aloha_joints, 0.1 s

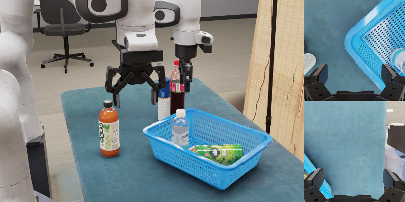R joints 0 -40 -1 -153 0 112 44, 328 -249 302, -1 2 -100, -100 -1 1, 85. L joints -13 13 -3 -114 2 127 -53, 572 93 204, 0 1 -100, -15 -99 -1, 76. Camera 153 -1136 684, 22 90 -38, 97 -24 0
[-0.219, 0.229, -0.057, -1.997, 0.033, 2.221, -0.927, 0.90, 0.001, -0.701, -0.009, -2.679, 0.009, 1.962, 0.775, 1.00]

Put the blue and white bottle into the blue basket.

[-0.183, 0.190, -0.036, -2.051, 0.016, 2.233, -0.871, 0.90, 0.001, -0.701, -0.009, -2.679, 0.009, 1.962, 0.775, 1.00]
